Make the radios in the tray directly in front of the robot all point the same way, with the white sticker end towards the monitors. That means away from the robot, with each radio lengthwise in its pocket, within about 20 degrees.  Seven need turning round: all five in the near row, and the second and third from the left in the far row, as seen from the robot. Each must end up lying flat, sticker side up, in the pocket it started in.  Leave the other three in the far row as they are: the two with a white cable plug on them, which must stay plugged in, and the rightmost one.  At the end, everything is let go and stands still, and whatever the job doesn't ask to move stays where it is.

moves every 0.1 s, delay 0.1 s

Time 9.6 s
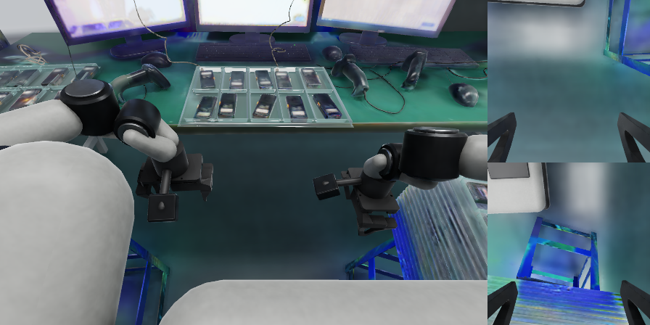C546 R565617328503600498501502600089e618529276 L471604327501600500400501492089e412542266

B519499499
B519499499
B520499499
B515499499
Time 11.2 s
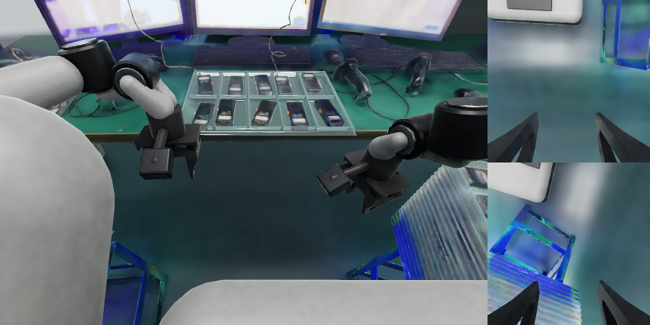C546 R560604324502600499466502594051e615518263 L469589330501599484400500495050e415532273

R498473507500481500500 L504457512496502500500
R499475507500482499500 L501459510496501501500
R498475507500482499500 L502457511497502501500
R496476508499481500500e495489500 L504455511496502501500e556443510
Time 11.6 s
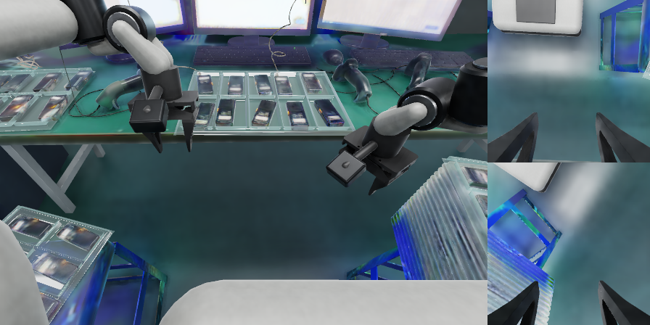C546 R558593327502600500441501581051e614512261 L469575333502597475400501495050e426513278

R496476509499481500500e494490503 L504456510496502501500e573445512
R494475511500481500500 L507454511498503501500
R492476511500480500500 L510454510502502502500
R497485506499489500500 L507466509499504503500e529467509
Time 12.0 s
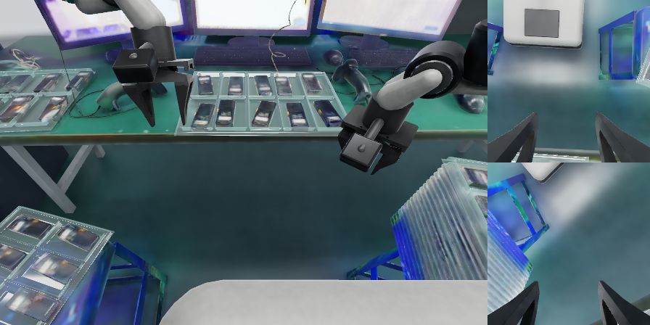C546 R555584331501600501421501561051e612509263 L469561335502594467400501495050e449495283

R497484507500489499500 L506470503499501501500e515469506
R497488504500492500500 L500481500497500501500
R498492502500497501500 L499487502495502500500
R496486507500491501500 L499481501498501500500
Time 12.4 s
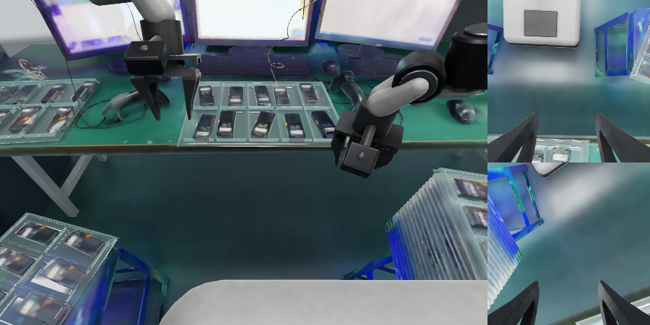C546 R552587333502600501413501548051e611511268 L469559335501594467400499495050e454492283

R497488506499492500500 L500484499496501500500
R497491503500497500500 L499488501495502500500
R495487507500491500500 L500480501497500501500
R497489506500492500500 L499484499496500500500
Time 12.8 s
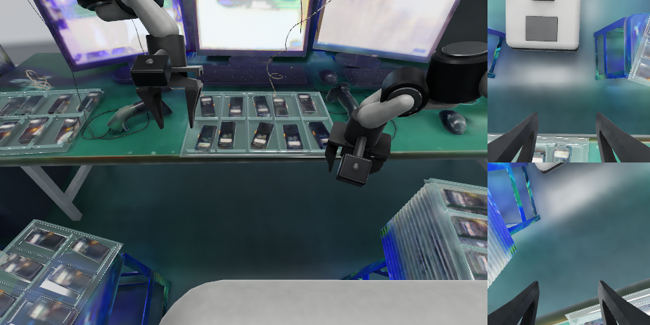C546 R552596339502600501409502541051e611516276 L470566341500593463400499497050e455497292

R497491504500497501500 L499487502495502499500
R495487507500492501500 L501479502498501500500
R496489506499492500500 L498484498496501501500
R497492503500497500500 L498487501495502500500
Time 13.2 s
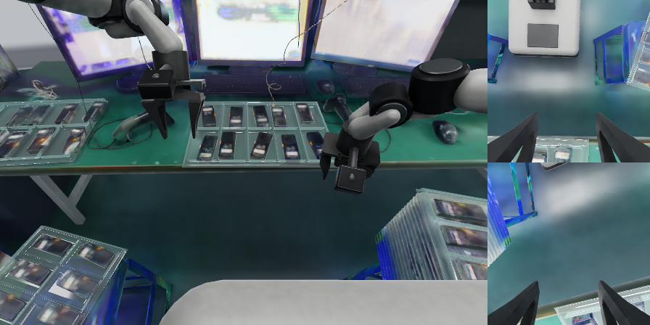C546 R552603336502600500405502532051e610521275 L471571336500591459400499498050e455501290

R495489506500493501500 L500482501498501500500
R497490505500493501500 L499487498496501500500
R497493502 L499490501495502500500
R496491504500495500500 L499486501497501500500
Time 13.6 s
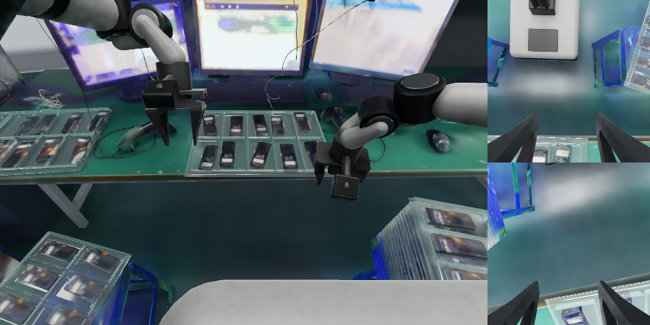C546 R549609339501600501403501524051e607525281 L469574337500590457400499497050e454502293

R497492504499495500500 L500488499495502500500
R495490505499493501500 L500484500498501500500
R496491503500495501500 L500487501496501500500
R497493503 L499492501497501500500
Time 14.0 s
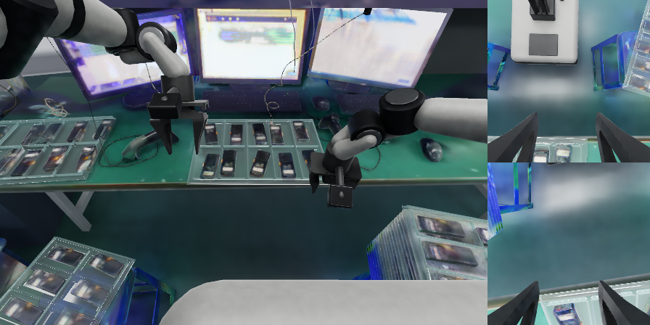C546 R550620340502600501401501517051e608533284 L472583336500589454400499498050e456509295

R497493503499496500500 L499490500496502500500
R496492506499494500500 L500486498496501500500
R494491505500494501500 L499484500497501500500
R494491504500495501500 L500487500497501500500
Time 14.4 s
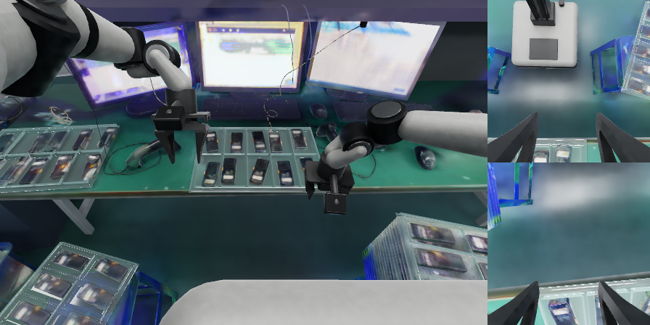C546 R547630341502600501401502511051e603540285 L469591335500587451400499498050e454515296

R497492503500495501500 L500490499497501500500
R497493502500496501500 L500491499497502500500
R497493502500497500500 L500491500
R497493501499497500500 L499491499
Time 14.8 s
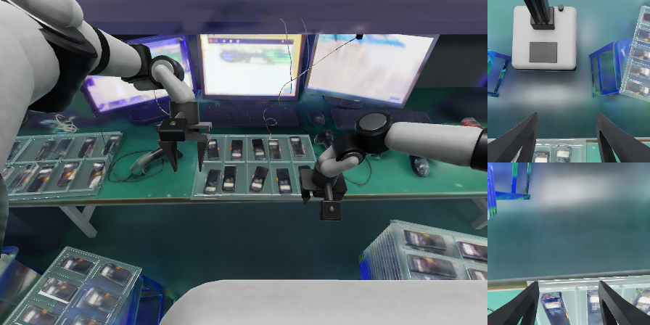C545 R548636350502600502400501504051e602544296 L470595341500586450400498498050e456519304

R496493502499497501500 L500492498498501500500
R497495503 L500494499
R499497500 L500496499
R499498499 L499498499
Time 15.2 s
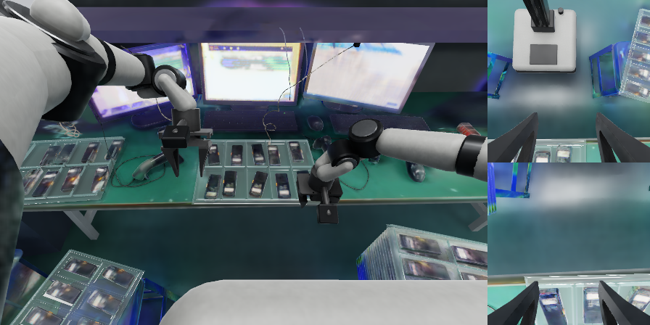C546 R547645343501600501400501502051e600552289 L470603334499586449400498499050e456526298

hold
hold
hold
hold
hold
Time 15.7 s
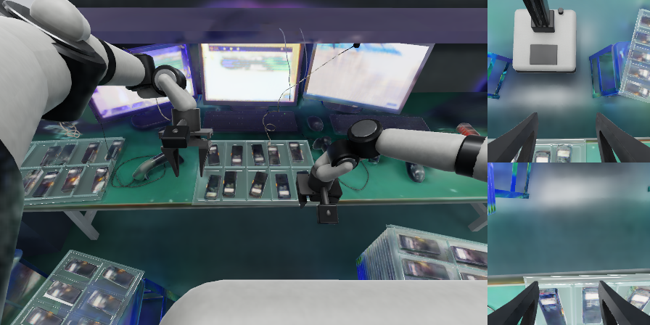C546 R546646343501600501400501502051e599552289 L470604334499586448400498499050e456526298

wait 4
B506499500
B511500500
B515500500
B518500500
B519500500
B519500499
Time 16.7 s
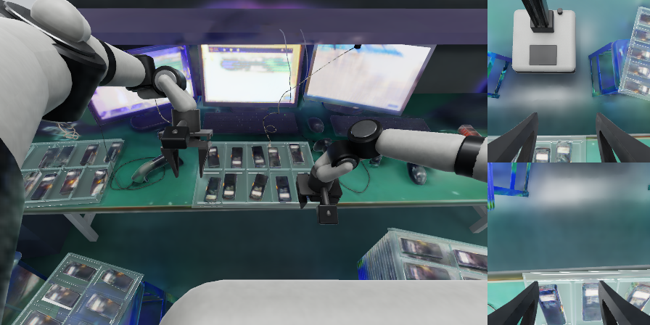C546 R546642346501600501400501502051e599548292 L469600338499586448400498500050e455522302

B519500499
B519500500
B518500500
B519500500
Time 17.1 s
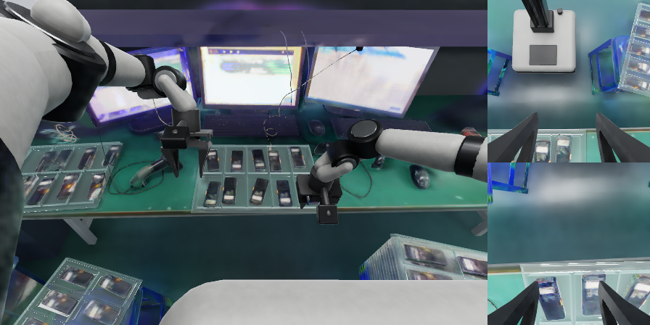C547 R545646343501600501400501504051e597553289 L468604336498586448400498501050e453527301

B519500500
B519500500
B519500500
B518500500
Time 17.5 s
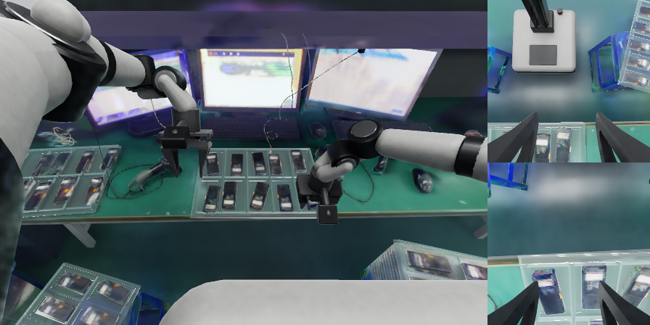C546 R549644346501600501400501502051e601551292 L472603337499586448400498500050e458525302

B518500499
B519501500
B519501500
B519501499
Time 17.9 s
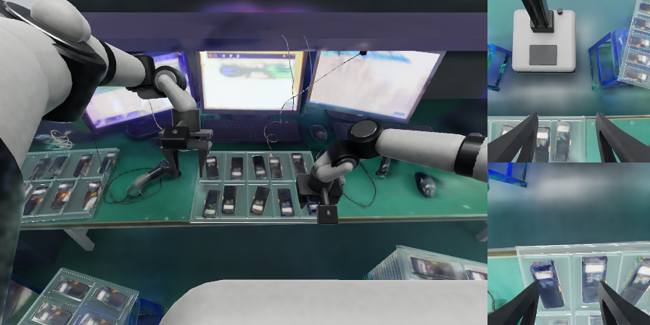C545 R547641348501600501400501502051e600547294 L471599339499586448400498500050e457521304

B519501500
B519501500
B519501499
B519501500
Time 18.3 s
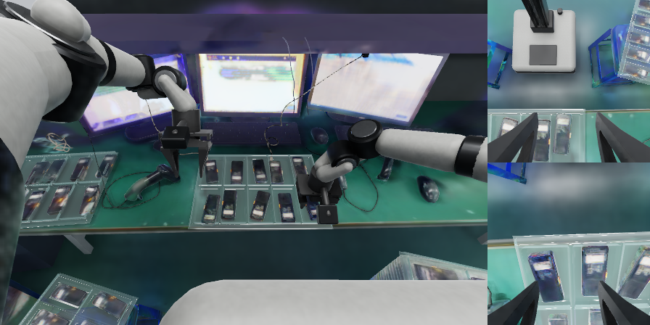C545 R547643347501600501400501503051e599549293 L470601339498586448400498501050e455523304

B519501500
B519501499
B518501499
B518501500
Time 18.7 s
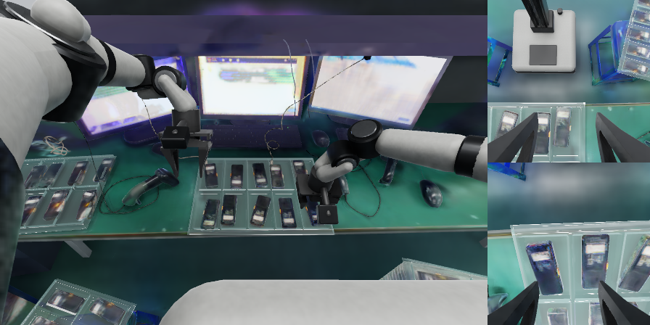C545 R545643346501600501400501502051e598549293 L469601338499586448400498499050e455523302

B514501500
B509501500
hold
hold
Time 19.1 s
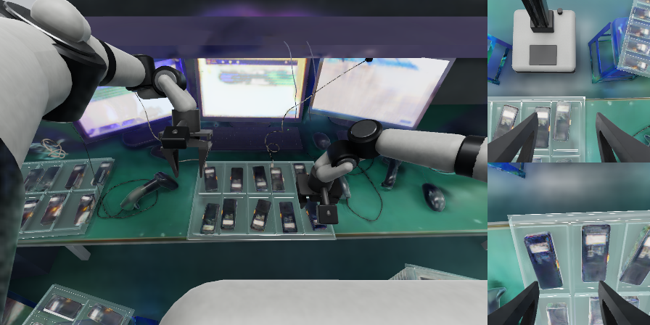C545 R547646348501600501400501501051e600552295 L471604340499586448400498499050e457526304

hold
hold
R495502504500499500500 L500514503504501500500
R491505508 L501529506508501500500
R487506509 L504533506508500498500
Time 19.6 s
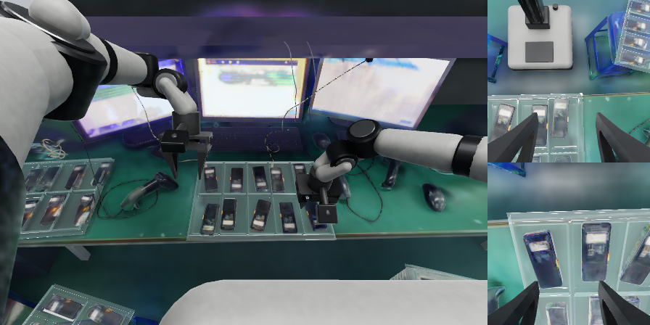C545 R547646350501600501400501501051e599553296 L470607341496588452400497502050e456527304

R487508507 L500536504508500498500
R489509507 L497537504508499499500
R490509506 L499534503507499499500
R491509506 L501533503507500499500
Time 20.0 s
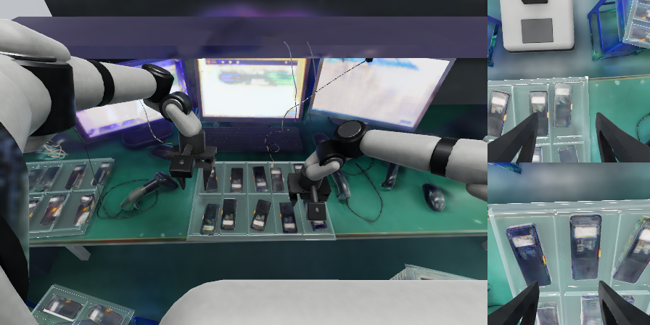C545 R542650353501600501400501501051e594557299 L471621344497593464400498503050e447533303

R491511506 L502534504508501499500
R491511505 L503533503507500498500e484525494
R491512504500499500500 L502534502507500498500e485527493
R491513504 L500536502508500499500
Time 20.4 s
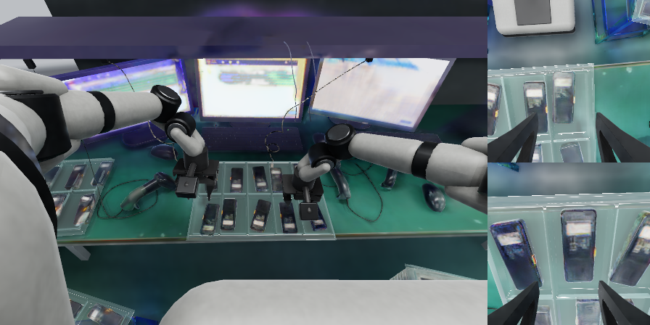C545 R539654356502600501400502500051e590561301 L472635346497597475400498505050e442542301

R492513503 L501535500507500499500
R493513502 L503533502507501498500
R495514502 L503533504508501498500
R495514501500499501500 L503532503508500498500
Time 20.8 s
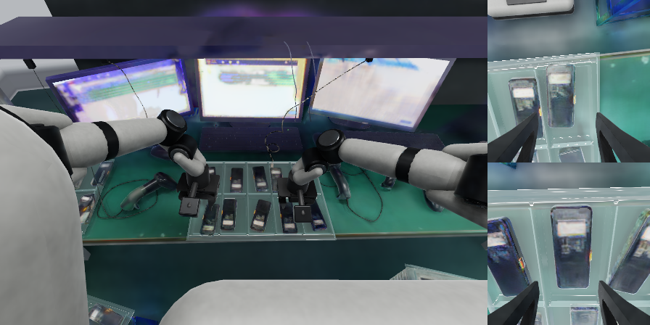C545 R537660358502600502400502500051e585564302 L471649348496599487400497507050e439552299

R496512500 L503528500506500498500
R497510499 L503522501505500498500
R498508500 L503517502505500499500
R498506500 L504513502504501499500
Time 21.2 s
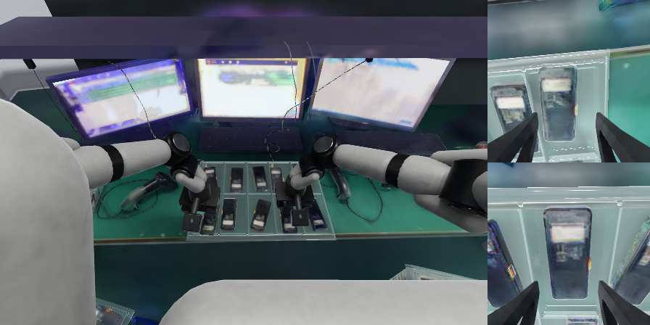C545 R536665358501600502400501499051e582567303 L471661349496600497400497508050e438559297

R499505499 L504510501503501498500
R499503499 L502508501503500498500e498509496
R499503499 L503506501
R499502500 L503506500
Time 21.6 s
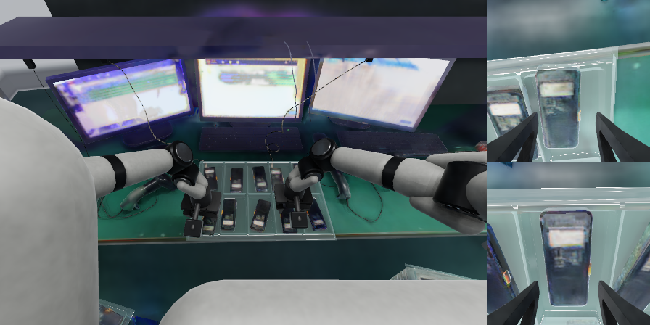C545 R536667358501600502400501499051e581569303 L472664349498600500400498509050e438562296

L501503500
R500502500 L501502502
R500504500 L503502503
R500505499 L503504502
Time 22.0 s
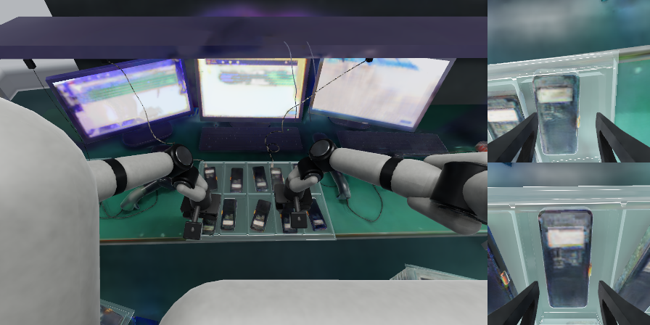C545 R536668359501600502400501499051e580569303 L471666349497600500400497509050e438563296

R499505498 L503504501
R499502499 L502502501
L502500502
L502499502
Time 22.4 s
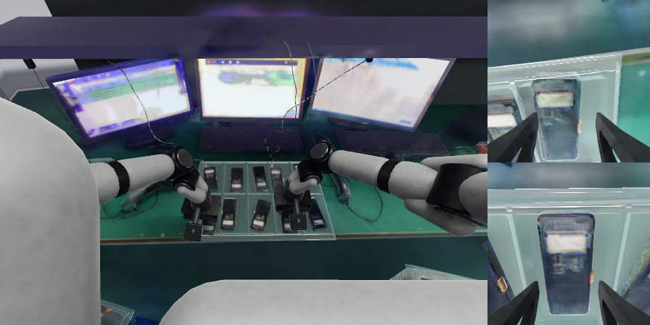C545 R536670358501600502400501499051e579570303 L471668348497600500400497509050e438564296

L502499502
L503499502
L502499502
L501499502
L501499501
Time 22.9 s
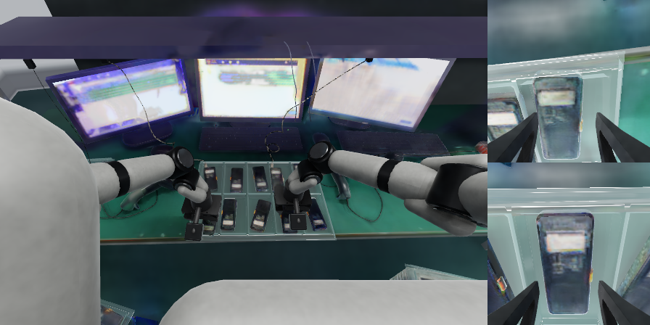C545 R536670358501600502400501499051e579570303 L472668349498600500400498509050e439564296

hold
hold
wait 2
R500501500499499500514 L500502500501500500516
R500504500499498500514 L500505500501500500516
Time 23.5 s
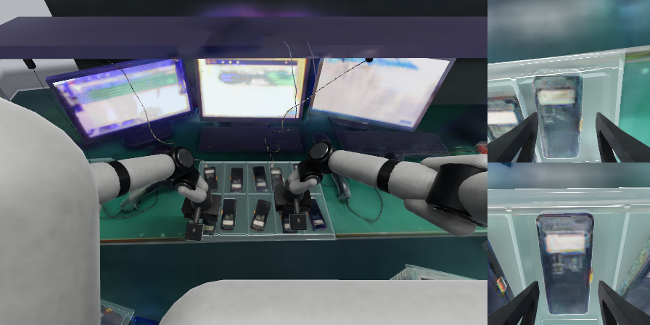C545 R536670358501600501400501499057e579570303 L472668349498600501400498508057e439565296

R499506500500498500507 L499509499500500500509
R498505499 L500509499
R499504499 L500508499
L500504500
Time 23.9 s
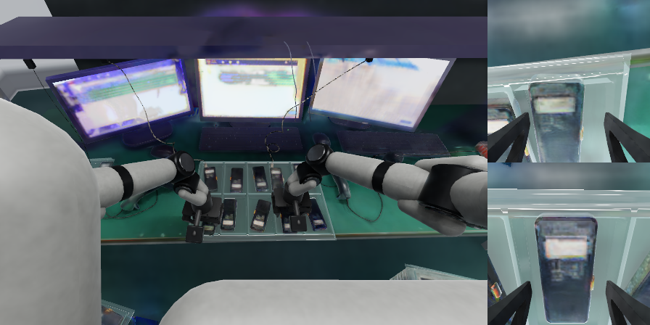C545 R536672358501600501400501497064e577571304 L472671349498600501400498508065e440566296

R500502500
R500504500
R500505499
R499505499
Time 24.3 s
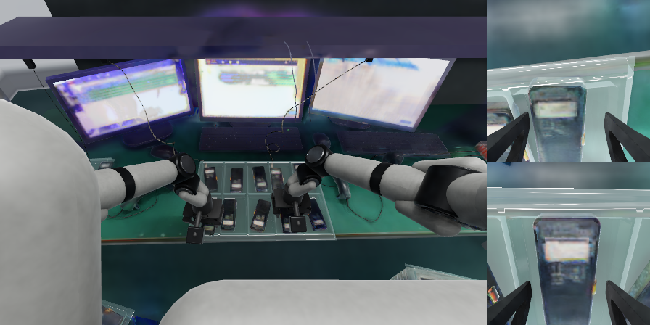C545 R536674358501600501400501497064e576572304 L472672349498600501400498508065e440567296

R499504500
hold
hold
hold
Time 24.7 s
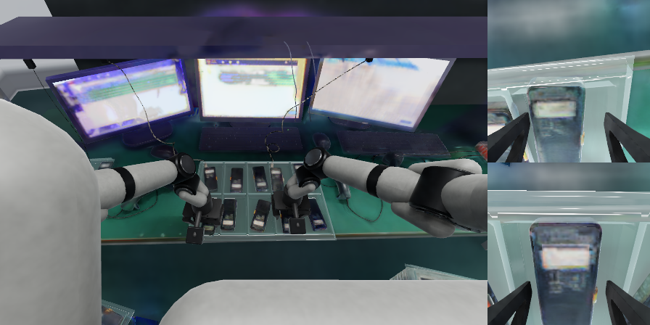C545 R536675358501600501400501497064e575573304 L472672349498600501400498508065e440567296

hold
hold
L500499500500500500483
L500499500500500500483
L500499500500500500491
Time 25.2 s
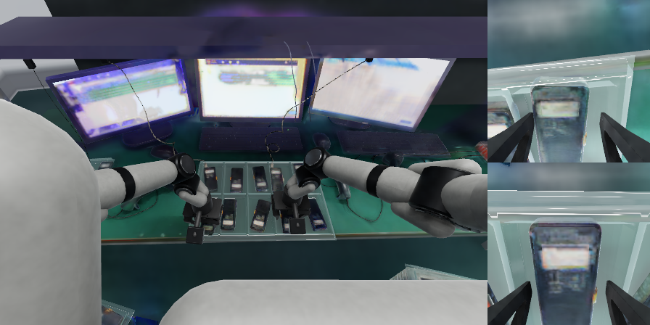C545 R536675358501600501400501497064e575573304 L472672349499600501400498508053e440567296

hold
hold
hold
L499501500
L500503500
